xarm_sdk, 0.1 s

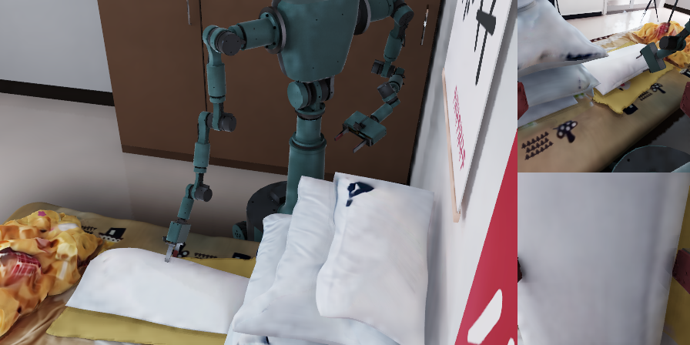R 119 -686 108, 36 -54 -76, -59 50 -63, 86. L 276 18 500, 13 -94 -32, -98 -16 8, 86. Base. Head -25 43. Camera 1670 -1206 1610, -71 42 -56, 51 86 0
right.set_servo_cartesian([118.8, -685.8, 108.4, -140.2, -8.0, -136.7])
right.set_gripper_position(846)
left.set_servo_cartesian([276.4, 18.4, 500.0, 165.8, -70.9, -67.1])
left.set_gripper_position(848)
base.move(0.0, 0.0, 0.0)
head.move(-25.0, 42.9)

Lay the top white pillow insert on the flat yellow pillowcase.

right.set_servo_cartesian([112.7, -681.3, 116.9, -139.7, -8.2, -136.4])
right.set_gripper_position(850)
left.set_servo_cartesian([276.4, 18.5, 500.1, 165.8, -70.9, -67.0])
